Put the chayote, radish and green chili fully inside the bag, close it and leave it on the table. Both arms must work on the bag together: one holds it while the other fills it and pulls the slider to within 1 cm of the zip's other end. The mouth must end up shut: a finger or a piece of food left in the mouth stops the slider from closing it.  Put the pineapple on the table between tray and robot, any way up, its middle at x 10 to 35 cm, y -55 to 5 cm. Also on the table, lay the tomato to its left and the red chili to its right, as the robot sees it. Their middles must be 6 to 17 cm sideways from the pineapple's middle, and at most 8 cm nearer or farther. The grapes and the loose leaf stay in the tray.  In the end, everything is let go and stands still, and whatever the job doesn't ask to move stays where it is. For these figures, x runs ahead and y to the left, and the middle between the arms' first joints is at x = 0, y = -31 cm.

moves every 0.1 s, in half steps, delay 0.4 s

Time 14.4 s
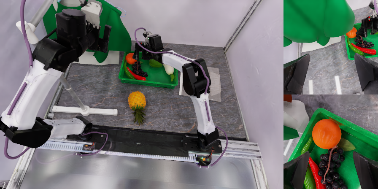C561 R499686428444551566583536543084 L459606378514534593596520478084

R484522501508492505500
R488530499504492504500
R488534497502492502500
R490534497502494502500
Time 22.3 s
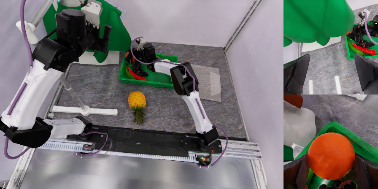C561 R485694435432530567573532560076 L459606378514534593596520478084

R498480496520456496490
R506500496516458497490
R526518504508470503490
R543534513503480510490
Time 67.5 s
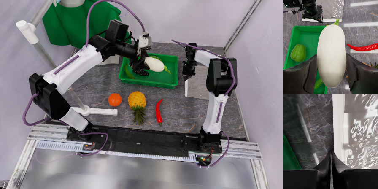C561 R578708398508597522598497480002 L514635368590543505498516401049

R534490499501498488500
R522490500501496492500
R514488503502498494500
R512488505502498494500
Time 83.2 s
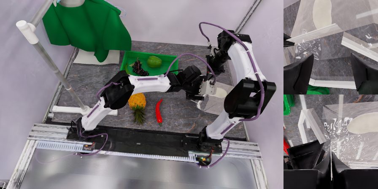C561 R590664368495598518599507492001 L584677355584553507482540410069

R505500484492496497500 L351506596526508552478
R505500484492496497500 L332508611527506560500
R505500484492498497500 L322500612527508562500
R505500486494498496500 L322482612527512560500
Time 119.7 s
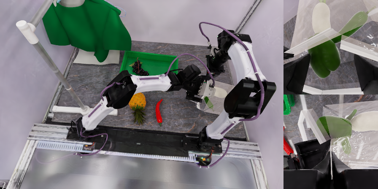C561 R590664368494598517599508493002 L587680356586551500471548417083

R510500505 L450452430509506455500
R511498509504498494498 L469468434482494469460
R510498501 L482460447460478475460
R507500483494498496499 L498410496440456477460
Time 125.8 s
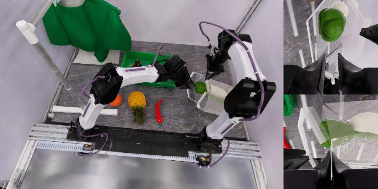C561 R590664369493598519599508493002 L574671362578559521560420502021

L518478503506504496500
L512474499506504494500
L510476497506504496500
L510476497506504496500
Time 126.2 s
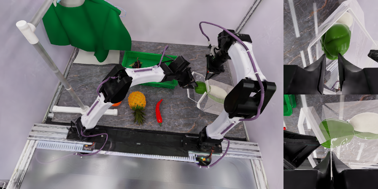C561 R590664369493598519599508493002 L580678366577561521562421502021

L510476497506504496500
L510476497506504494500
L508482497504504496500
L506488498
L506488498
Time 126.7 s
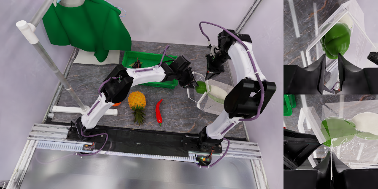C561 R590664369494598519599508493002 L581678366577560521562421501021

L504492496
L500500496
L500504496
hold
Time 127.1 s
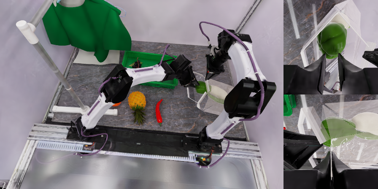C561 R590664369494598519599508493002 L582676367578559522560420499021

L500504498
hold
hold
L498504500
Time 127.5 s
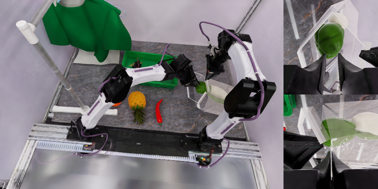C561 R590664369494598519599508493002 L582675367578558522560420498021

hold
hold
L500504498
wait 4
L504506502
L508510503
L512510503
L516512503
L520506502
L520500498
L520500496
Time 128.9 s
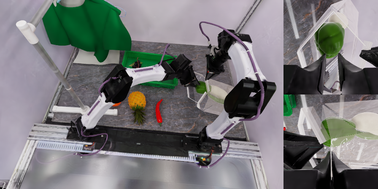C561 R590664369494598519599508493002 L582675367578558521560420499021

L520504494
L520506494
L520508494
L520510494
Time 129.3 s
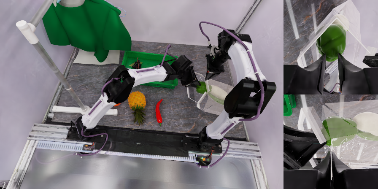C561 R590664369494598519599508493002 L584677367579558521560420498021

L518508495
L518510497
L518510497
L516510499498494502500
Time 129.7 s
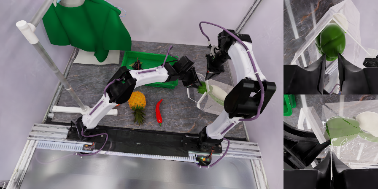C561 R590664369494598519599508493001 L587678366579558520559419497021

L518512497498494502500
L516512497498494502500
L518510497498494502500
L518510497498494502500
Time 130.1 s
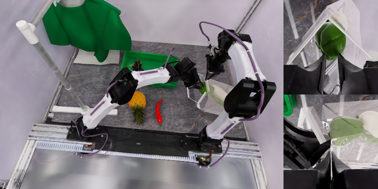C561 R590664369494598519599508493001 L589679365580557519559419497021

L518510497498494502500
L516510497498494502500
L516512495498494502500
L518510495500494502500
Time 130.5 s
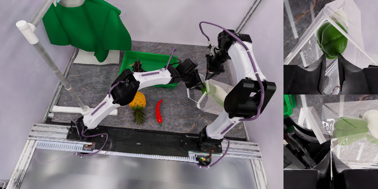C561 R590664369494598519599508493002 L591680365580557519559419497021

L518506497500494500500
L508502495
L500500494
L492498495
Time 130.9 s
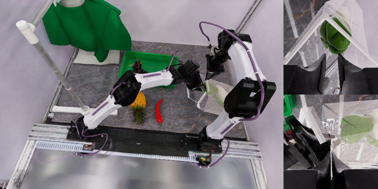C561 R590664369494598519599507493002 L593682364579558519559419497021

L487496493
L485486493
R496498498 L485470493
R496498498 L484458495
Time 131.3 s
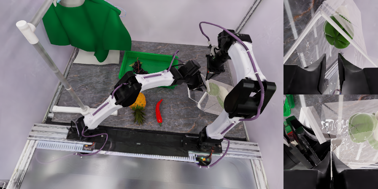C561 R591664369495598519600506493001 L594682364579557520559419497021

R496498498 L484452495502494496500
R494498498 L484444497502494494500
R496498498 L486438499503494492500
L486436501503494492500
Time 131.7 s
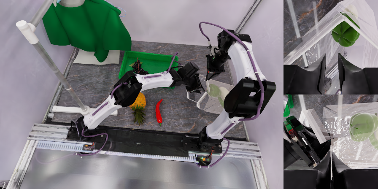C561 R591664369495598518600506493001 L592686362578560519562421498021

L488434501503494492500
R504498498 L486436503503494492500
R504500498 L484438503503494492500
R504500498 L482438501503494492500
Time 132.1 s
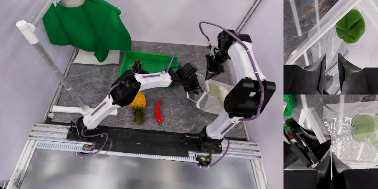C561 R590664369493598519599508493001 L589686361576562519563422499021

R504500498 L484438501503496492500
R506500498 L484438501503496492500
R506500498 L486442503503496492500
R504500498 L486442501503496492500
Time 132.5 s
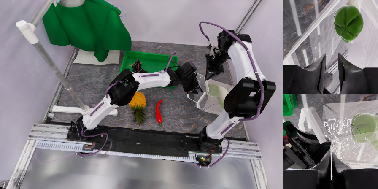C561 R590664369493598519599509493001 L587684360577562519563422499021

L486440501503496490500
L484438501503496490500
L482436501505496490500
L484434501505496490500
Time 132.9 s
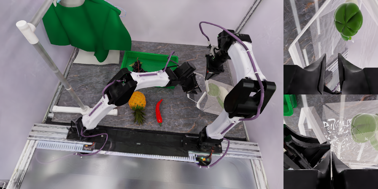C561 R590664369493598519599509493001 L585682359576562518563422499021

L484432503505496490500
L484432505505496490500
L484434505505496490500
L482436505505496490500
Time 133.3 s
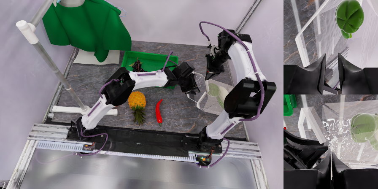C561 R590664369493598519599508493001 L583681358576562518564423499021

L482438505505496490500
L480438506505496490500
L482438505505496490500
L483438507505496490500
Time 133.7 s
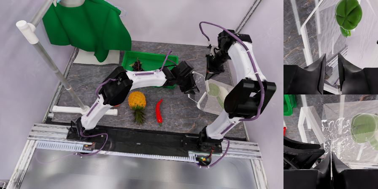C561 R590664369493598519599508493001 L581679357576562518563423499021

L484438505505496490508
L484442501503498490508
L484444499503498490505
L486444495503498490500
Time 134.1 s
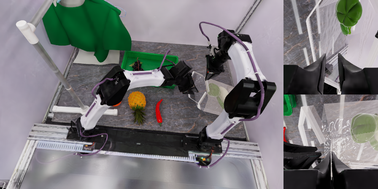C561 R590664368493598519599508493001 L579677356576562518564423499021

L485444493503498490500
L487442491503500490500
L489442489503500490500
L489444487501500488500
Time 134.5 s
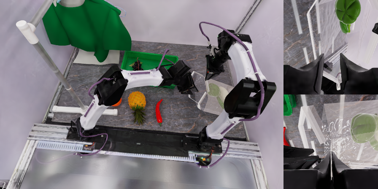C561 R590664368493598519599508493002 L577676355576562518564423499028

L489446485501500490500
L489448485501500490500
L491446485501500490500
L488448481501500490500
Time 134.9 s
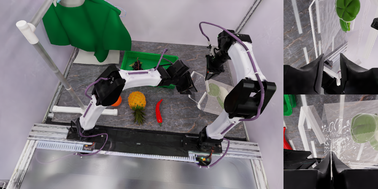C561 R590664368493598519599508493002 L575674354576562518563423499028

L488448479499500490500
L492450475499502490500
L496450474499502490500
L498454472499502490500
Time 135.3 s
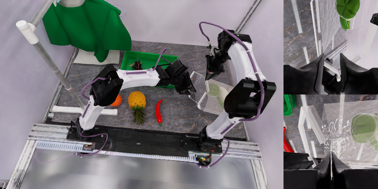C561 R590664368493598519599508493002 L573673353576562518563423499028

L498456472499502490500
L498456472499502490500
L498454472499500490500
L498452474499500490500
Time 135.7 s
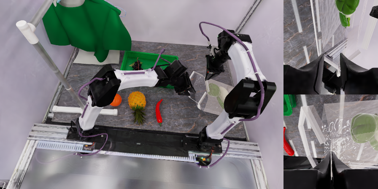C561 R590664368493598519599508493002 L572672351577562517563423499028

L498452474499500490500
L498454474499500490500
L496456476499500490500
L496458474499500490500
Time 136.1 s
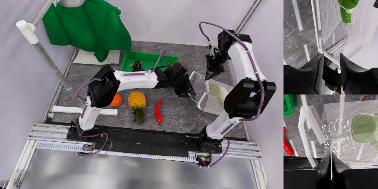C561 R590664368493598519599508493002 L572672347576563515564423499028

L496456476499500490500
L498456474499500490500
L498454476499500488500
L498456476499500488500
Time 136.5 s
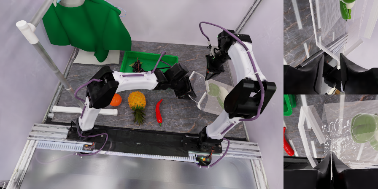C561 R590664368493598519599508493002 L571671344577563513564423498028

L498456474497500490500
L498456476497500490500
L498454474497500490500
L496456472499502490500
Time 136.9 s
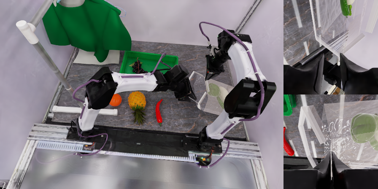C561 R590664368493598519599508493002 L571671341577563512563423498028

L496458472499502490500
L496460472497502490500
L498460474497500490500
L496458474497500490500
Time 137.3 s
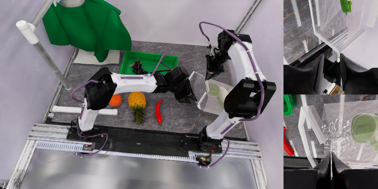C561 R590664368493598519599508493002 L571670339577563511563422499028

L496458478499500490500
L498456478499500490500
L498456478499500490500
L498458476497500490500
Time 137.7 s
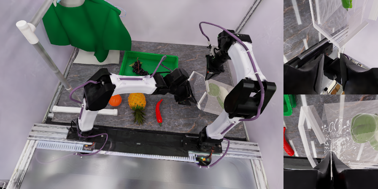C561 R590664368493598519599508493002 L570670335577563509563423498028

L496460480497500490500
L497462486499500490500
L497462492499498490500
L497462492499498490500
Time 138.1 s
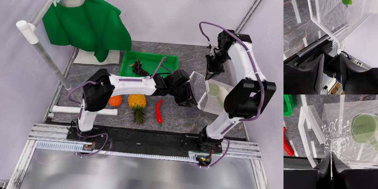C561 R590664368493598519599508493002 L570670333577563508563422498028

L499460492499498490500
L499460492499498490500
L500462494501500490500
L502474498502500494500
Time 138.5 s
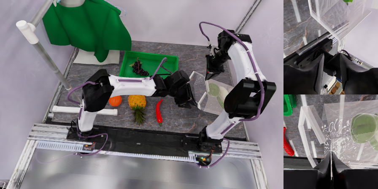C561 R590664368493598519599508493002 L570670331577563507563423498028

L500492500
L500508500
L500510500
L500510500
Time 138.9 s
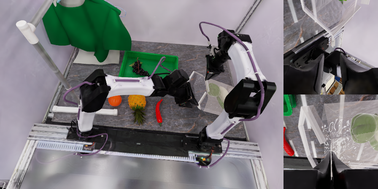C561 R590664368493598519599508493002 L570665331580560507560420498028

L500510500
L500510500
L500510500
L500510500
L500510500
L500510500
L500510502
L500510500
L500508502
L500508502
L502506502
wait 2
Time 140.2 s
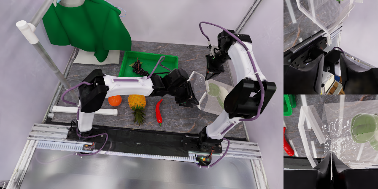C561 R590664368493598519599508493002 L570663330580559508559419498028

L502494502
L502492502
L502492502
L510496499500500494500
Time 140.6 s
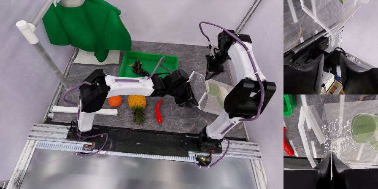C561 R590664368493598519599508493002 L570665330579560507560420499028

L518500499499498488500
L528504500499498486500
L534510497499500486500
L534520497499500490500
L532522500499500492500
L530512500501500492500
L530500502501500492500
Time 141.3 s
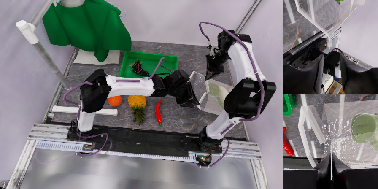C561 R590664368493598519599508493002 L572665331581558508558418499028

L524486502503500490500
L520480502503500490500
L512482503503500492500
L510484501501500492500
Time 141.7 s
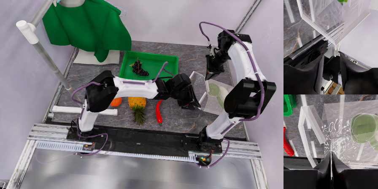C561 R590664368493598519599508493002 L575671330581558507558419500028

L510484501501500492500
L510486501502500494500
L508488501
L506490500
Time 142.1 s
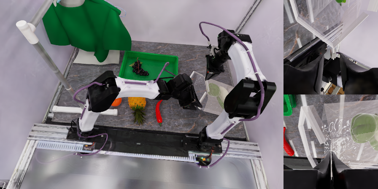C561 R590664368493598519599508493002 L576671330582557507557418500028

L504496500
hold
hold
hold
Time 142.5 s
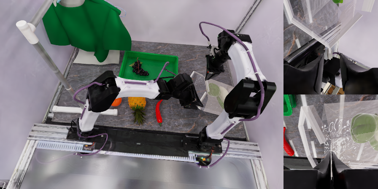C561 R590664368493598519599508493002 L577669331583555507555417499028

L498502500500500500472
L500502500500500500472
L500500502500498500484
L498500502500498500493
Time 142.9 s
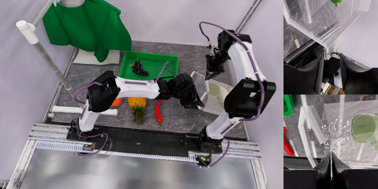C561 R590664368493598519599508493002 L578669331583555507555416499028

L498500502500498500493
L498500502500498500493
R500500502 L500500506
R498500506498500504499 L501500510
